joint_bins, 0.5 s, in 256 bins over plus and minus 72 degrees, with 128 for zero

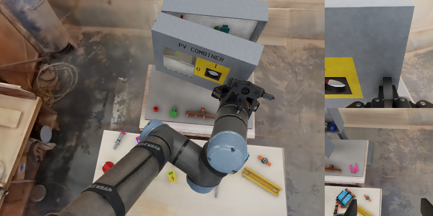R joints -73 -53 -112 -78 82 15, 368 -396 1329, 48 0 -88, 0 -100 1, 88. L joints -121 -111 -113 8 100 -6, 562 -112 1129, 77 -27 -58, -34 -94 -1, 14. Camera 247 80 1769, 35 5 -94, 5 -100 -3

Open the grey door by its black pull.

128 128 128 128 128 128 255 128 128 128 128 128 127 98
